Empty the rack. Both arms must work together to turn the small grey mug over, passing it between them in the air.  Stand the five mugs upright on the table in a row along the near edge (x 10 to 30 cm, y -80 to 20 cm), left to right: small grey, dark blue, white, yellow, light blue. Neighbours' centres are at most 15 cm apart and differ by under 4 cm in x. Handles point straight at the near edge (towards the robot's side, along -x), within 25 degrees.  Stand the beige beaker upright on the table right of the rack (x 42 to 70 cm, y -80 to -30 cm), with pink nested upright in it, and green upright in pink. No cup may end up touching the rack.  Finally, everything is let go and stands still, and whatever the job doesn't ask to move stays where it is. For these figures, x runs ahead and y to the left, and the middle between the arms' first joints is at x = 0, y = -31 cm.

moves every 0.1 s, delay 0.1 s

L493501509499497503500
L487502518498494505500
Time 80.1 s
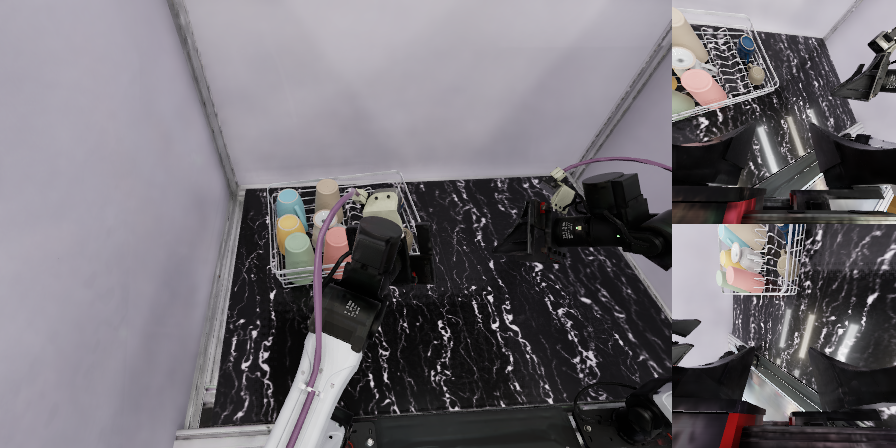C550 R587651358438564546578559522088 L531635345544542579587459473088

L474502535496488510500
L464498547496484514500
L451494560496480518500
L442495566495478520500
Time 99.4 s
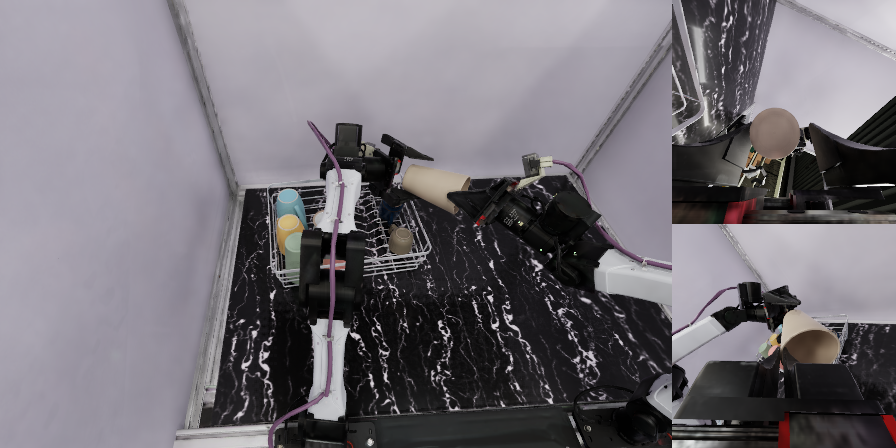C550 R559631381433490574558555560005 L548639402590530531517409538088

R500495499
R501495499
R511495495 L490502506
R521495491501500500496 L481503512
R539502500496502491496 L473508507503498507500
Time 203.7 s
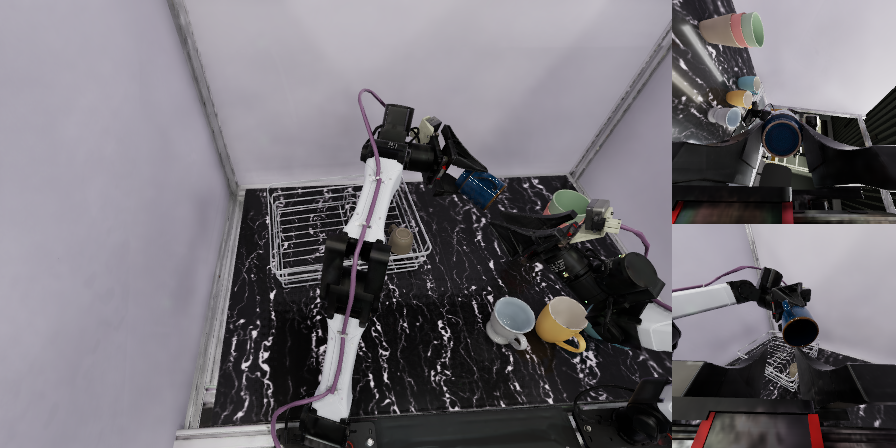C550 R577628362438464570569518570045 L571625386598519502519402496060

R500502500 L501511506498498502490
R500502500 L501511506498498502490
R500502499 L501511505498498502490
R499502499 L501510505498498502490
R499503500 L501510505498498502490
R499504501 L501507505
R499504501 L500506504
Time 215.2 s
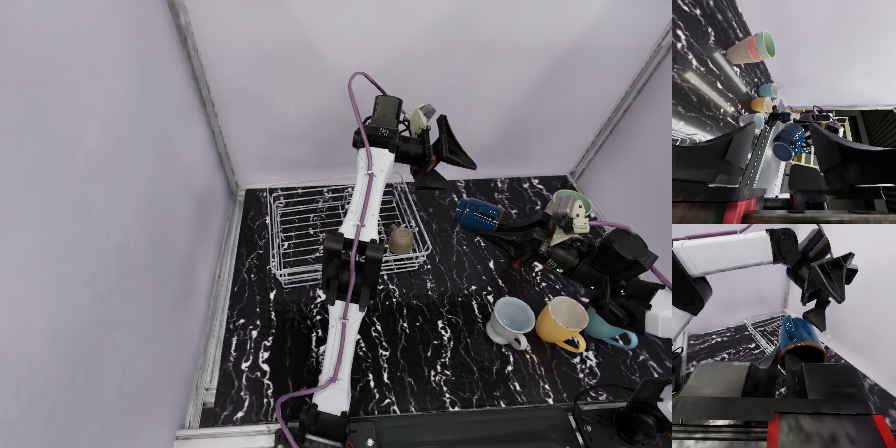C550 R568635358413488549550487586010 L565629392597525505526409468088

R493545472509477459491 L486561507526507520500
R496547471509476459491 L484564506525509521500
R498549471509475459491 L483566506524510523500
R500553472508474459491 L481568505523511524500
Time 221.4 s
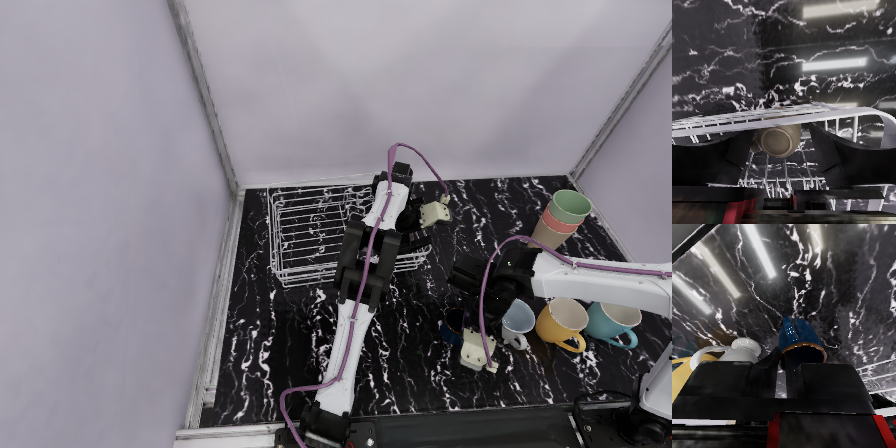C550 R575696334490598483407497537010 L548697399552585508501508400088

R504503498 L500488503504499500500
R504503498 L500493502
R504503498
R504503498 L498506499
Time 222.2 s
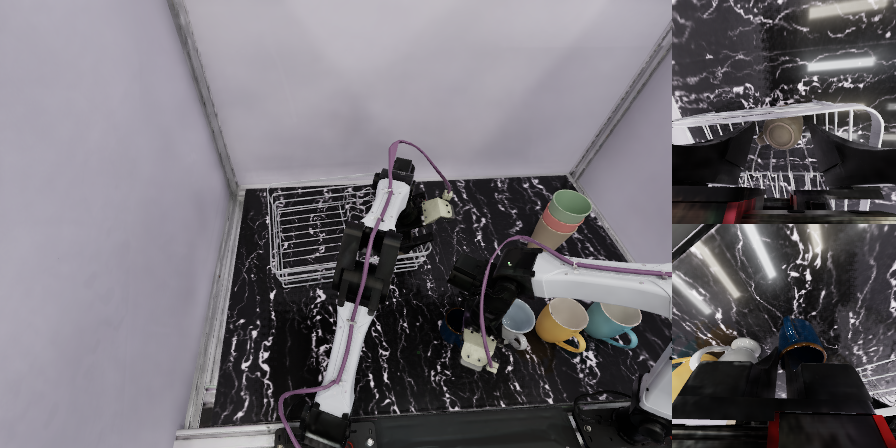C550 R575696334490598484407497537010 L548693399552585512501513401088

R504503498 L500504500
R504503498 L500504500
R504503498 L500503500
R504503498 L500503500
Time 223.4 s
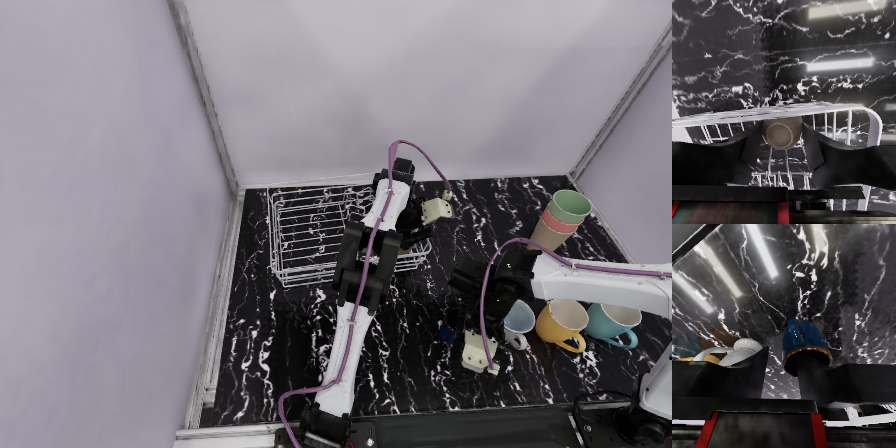C550 R577698333493598483407499537045 L548693399552585511502512401062

R496496502 L500503500499501500460
R496496502 L500502500499501500460
R496496502 L500502500
R496485502 L500493500
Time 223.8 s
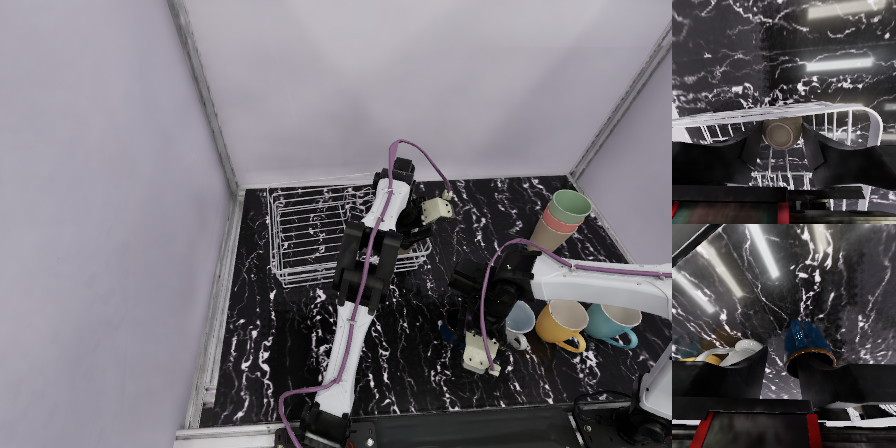C550 R577698333493598483407499537045 L548693399551585511502512401062

R496474502 L500483500
R497453500 L503466501500502500490
R501439497500500499500 L506450501501504500490
R500441499499506509500 L499429496501498498490
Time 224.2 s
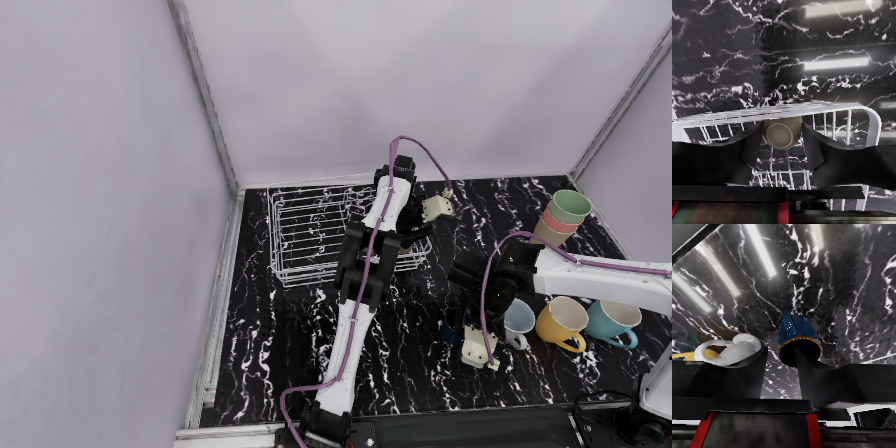C550 R574690335491598484407497537045 L548690401550586509502509400062

R499449502499513519500 L490417487501492496490
R498460505498519528500 L481415472495482493490
R493467510497523534500 L475414464490475491490
R484471515497524538500 L477413461487469488490
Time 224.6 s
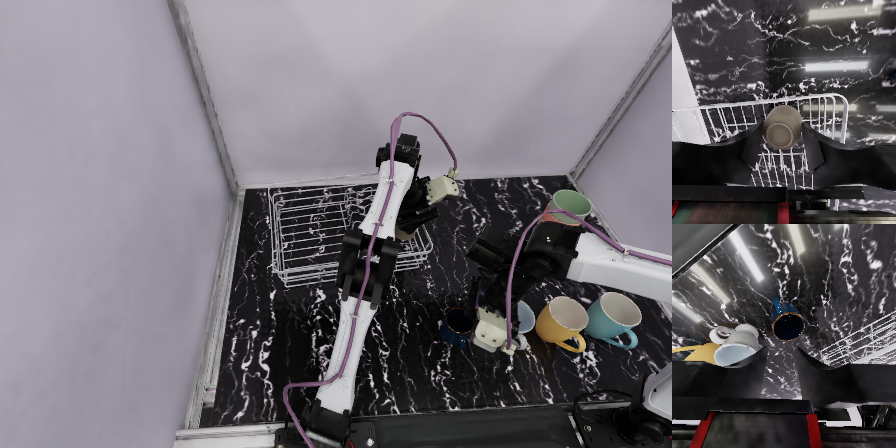C550 R574676336470595488414479547045 L547676398550586510511505401062

R477470518497524541500 L482411462487466486490
R474466522497523543500 L493425456482467484490
R473460525498523545500 L503438453478470483490
R474454528498522546500 L511450455475472481490
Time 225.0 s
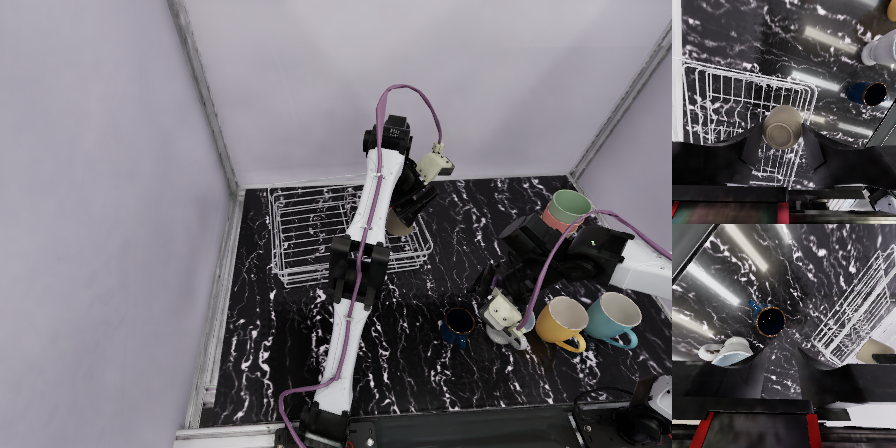C550 R572671340443582495435458563045 L542661392553584514538492408062

R475450529499521547500 L514454458474474479490
R479445530499520548500 L516452463475475477490
R482442531499520549500 L517450466475476474490
R487437532499519550500 L519447472476478472490
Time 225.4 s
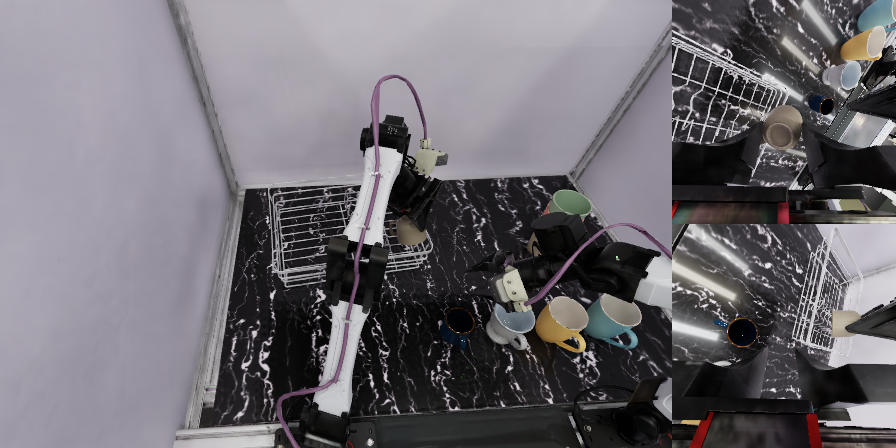C550 R568663348415552512474441576045 L545657382562578505558458430062

R491431533500518551500 L521446478478479470490
R497427533501517551500 L522443486479481468490
R503424531502517552500 L522441488479482467490
R508424528503516551500 L519437492481484467490
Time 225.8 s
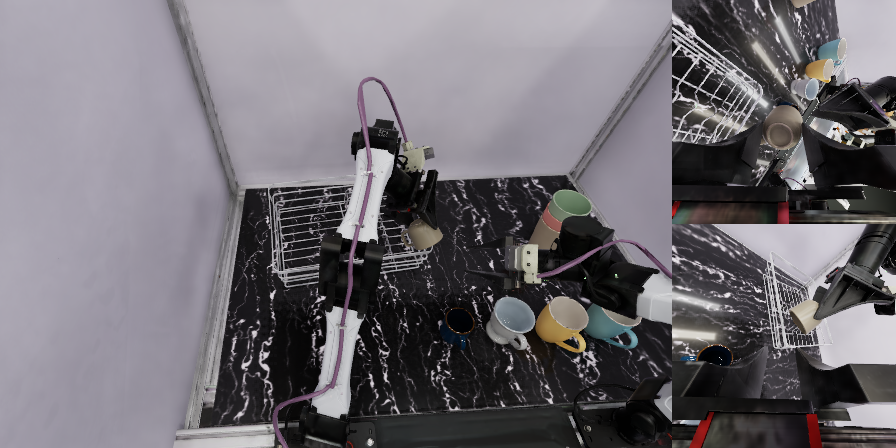C550 R567652358406517529514441580045 L550652378577564501558431458062

R513427526503515550500 L517437493482486468490
R518437523502514545500 L513437493485489471490
R524444519502513542500 L510438493487492473490
R513452517503510532500 L507442493490494477490
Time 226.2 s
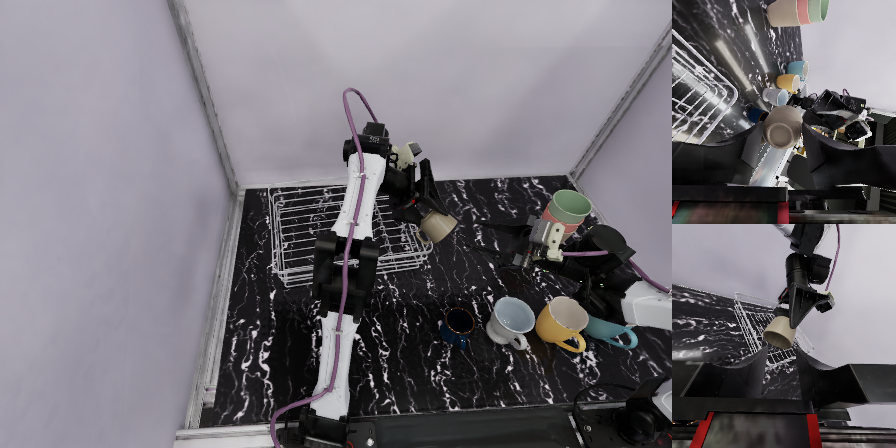C550 R569640365410483541544453577045 L554645379588547502547413483062

R501459518504507523500 L504446492492496480490
R498469514503505515500 L502452490497498484490
R499472509504503511500 L500456488501500487490
R503473503504503510500 L499459487504501490490
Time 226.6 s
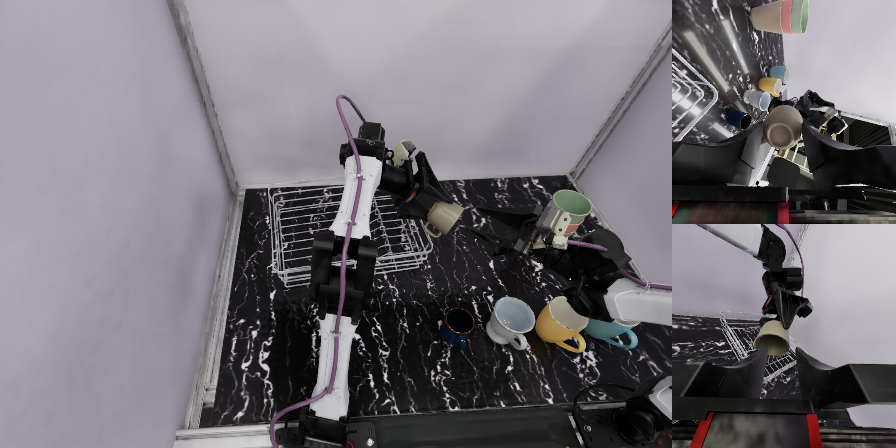C550 R568636369415473545553459574045 L555641381592539502539408496062

R504475501504502509500 L498461487506502491490
R504477501504502508500 L498463486506502492490
R504478501504502508500 L497463487507502492490
R503480501504502507500 L497466487506502493490
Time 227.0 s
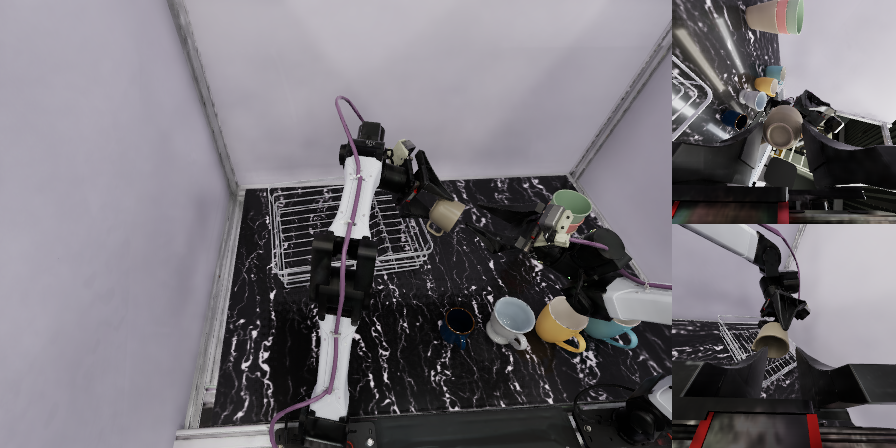C550 R569633370417469546555460573045 L555639380593536502536407496062

R502486500503501505500 L498473489505501495490
R501493500 L499485493503501497490
L501497498
R500502501 L501506502
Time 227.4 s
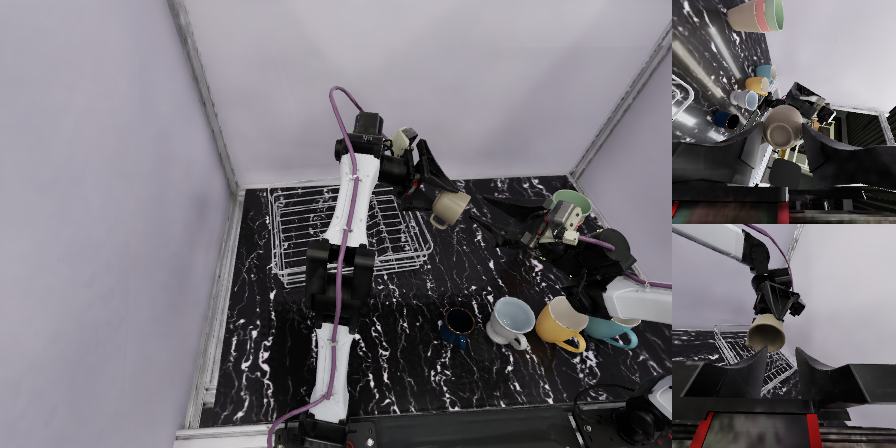C550 R569629369419463545558461571045 L555629377595530503530405489062

R500504501 L501509504
R499504501 L501509504
R499504501 L501509504
R499503500 L501509503
R500503500 L501508503
L501508503
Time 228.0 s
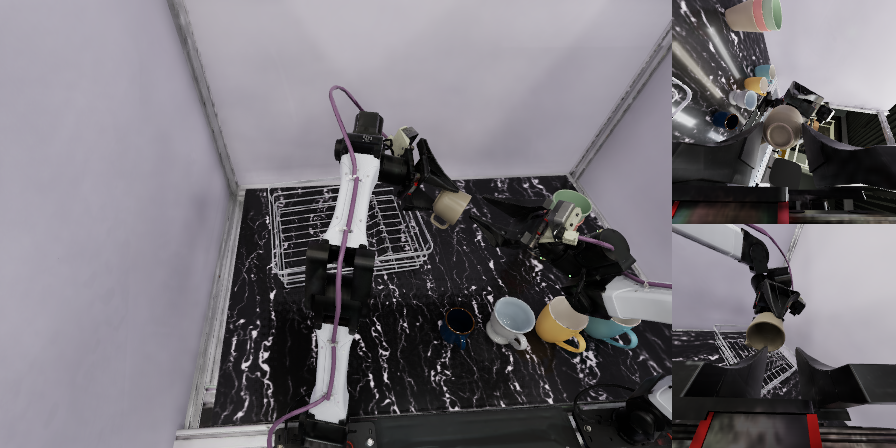C550 R569629370419463545558461572045 L555630377595530503530405489062

L501507503
L500506503
R499502500 L500503502
hold
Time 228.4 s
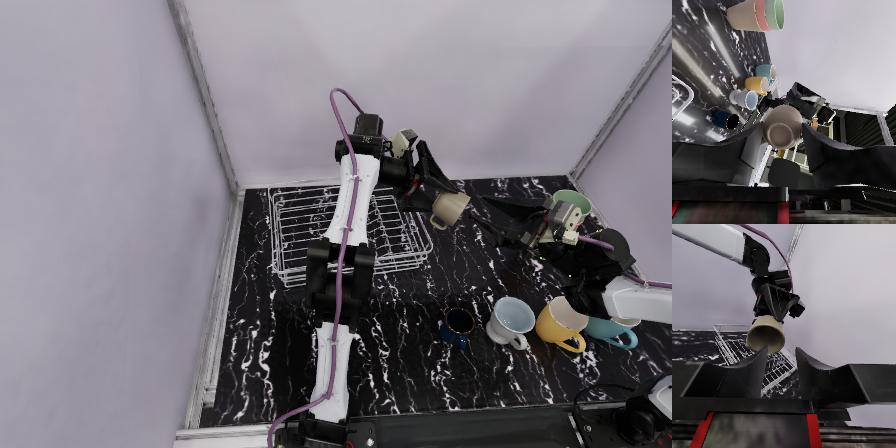C550 R569629370419464545558461572045 L555631377595530502530405491062

hold
hold
hold
hold
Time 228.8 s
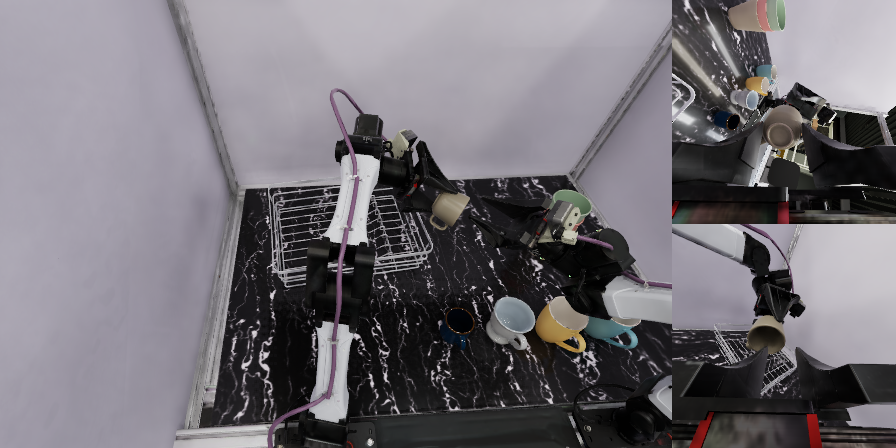C550 R569630370419464546558461572045 L555632378595531502531405491062

hold
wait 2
R497499504 L500498499
R495498508 L500498499
R489498512 L500498499
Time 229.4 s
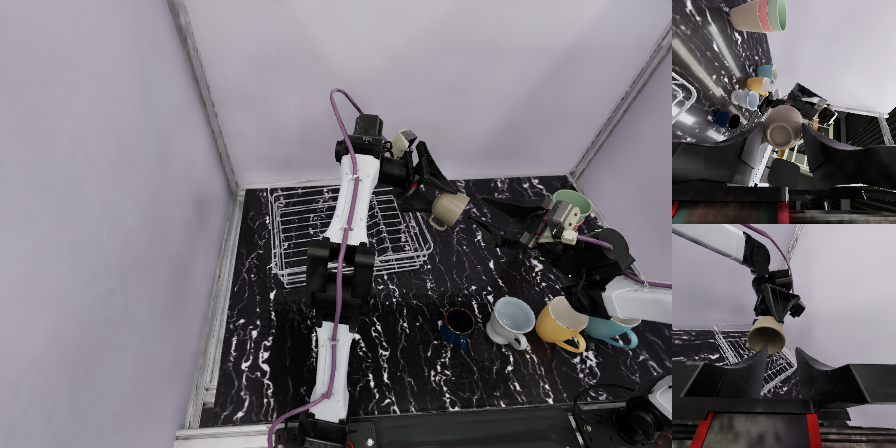C550 R569629370419464546558461572045 L555632378595531503531405491062

R485499514 L500498499
R484500513
R485500512 L500498499
R488501509
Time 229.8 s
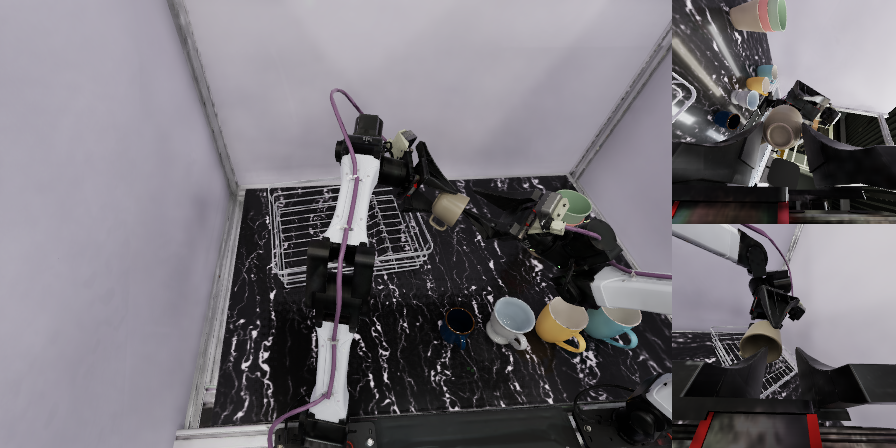C550 R564628374418464544557461573045 L555632378595531503531405491062

R491501508
R495502506
R498502505
R500501504
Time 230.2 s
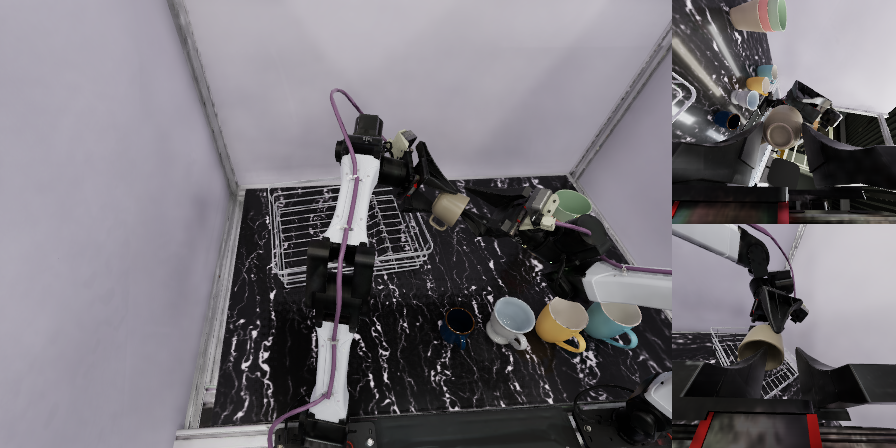C550 R562628375417464544556461573045 L555632378595531503531405491062

R501501504
R500501504
R500501503
hold
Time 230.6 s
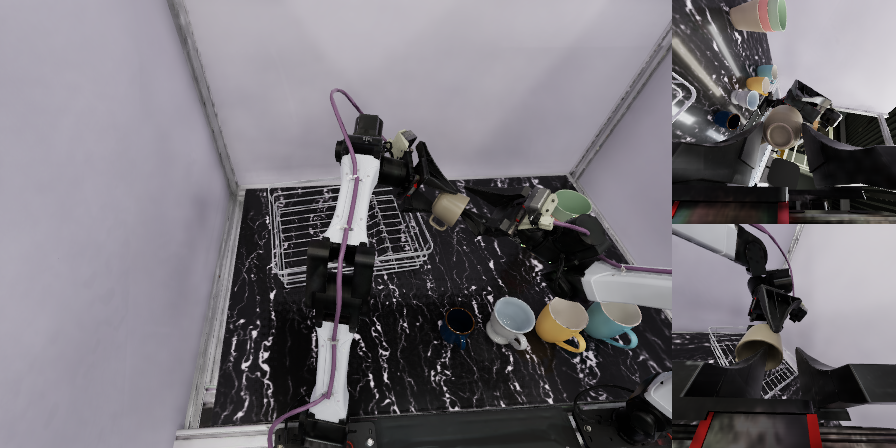C550 R562629376418464545557461572045 L555632378595531503531405491062

hold
hold
hold
R500499499500499500460
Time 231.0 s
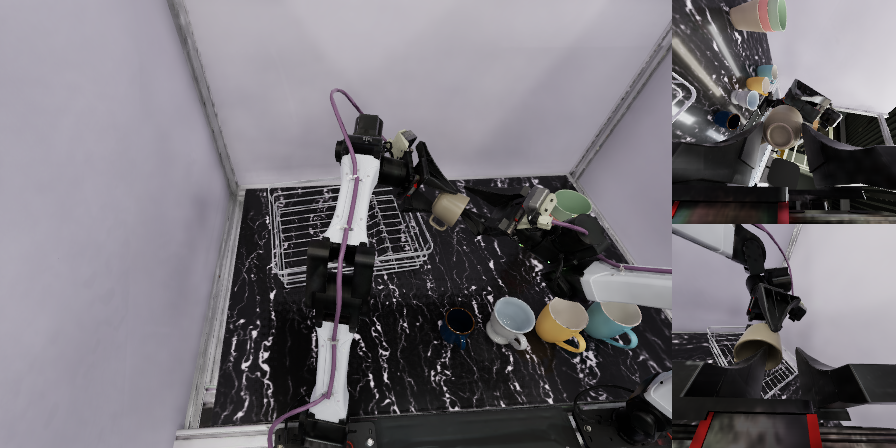C550 R562629377419464546557461572045 L555632378595531503531405491062

R500499499500499500460
R500499499500499500465
R501499500501500500493
R500498499501500500494
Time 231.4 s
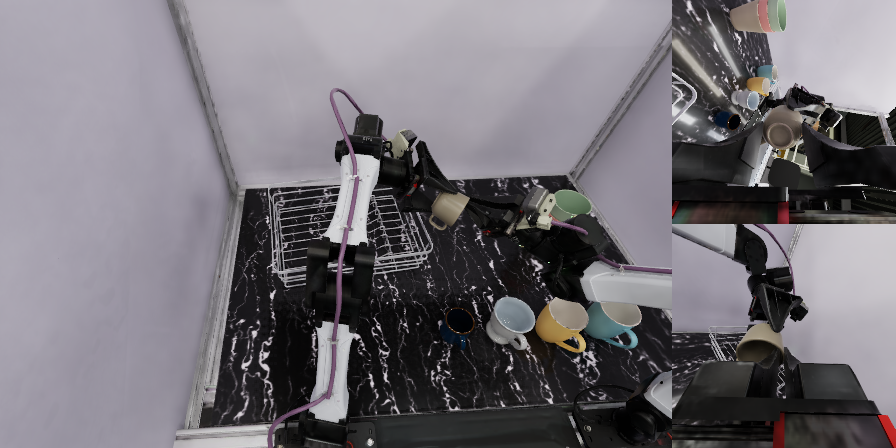C550 R561629376418465545557461573007 L555632378595531503531405491062

R500498499501500500494
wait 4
L500499499500500500526
L500499499500500500526
L500499499500500500526
R501497499
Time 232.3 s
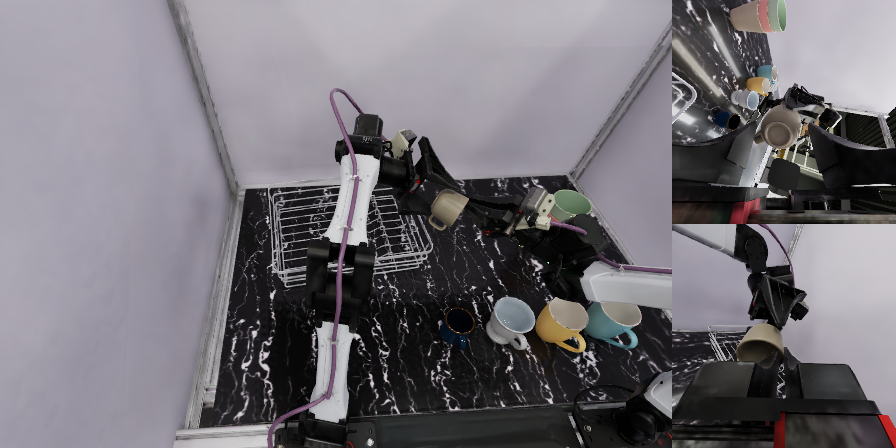C550 R561630377418466546557461572007 L555632378595531503531405491086

R501496499
R501496499
R501496499
R508498492 L497502502
R516501486500499501494 L494501504
R511513475494499494494 L491500506
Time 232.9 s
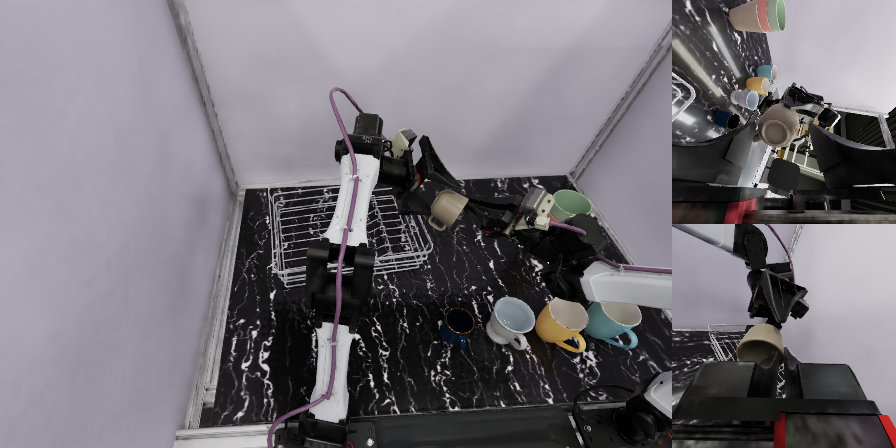C550 R562630376418466546556460572007 L555631377595531503531405491087

R504523466488498488494 L489500510
R493536462481498480494 L495506510499503500500
R485553462475499473494 L503514508496506500500
R481572470470501466494 L499519509494504500500
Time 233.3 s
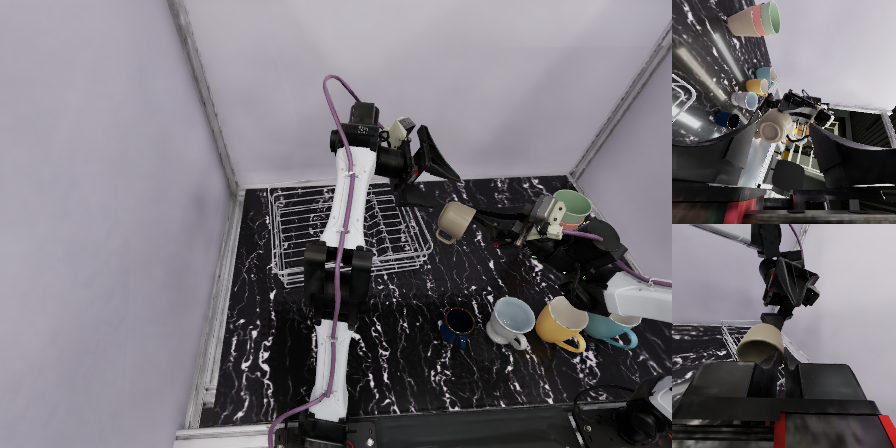C550 R562631367414475545551461577007 L552625378595531505531406486088

R482581481467504462494 L490519510493501500500
R484577489468506460494 L479516513494497500500
R485570491470507460494 L474512517497495499500
R487571490470507459494 L469512521497493499500
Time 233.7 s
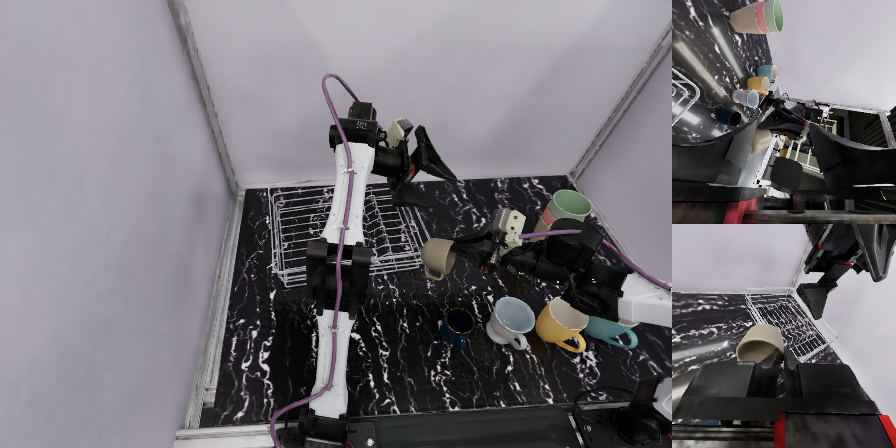C550 R553646359412514545540469586007 L550626379595532504532406488088

R490575487469506458494 L469514521497493499500
R494575483469506458494 L472514519497494498500
R497572480470507459494 L474514518497495498500
R500569476470507459494 L476514517497495498500
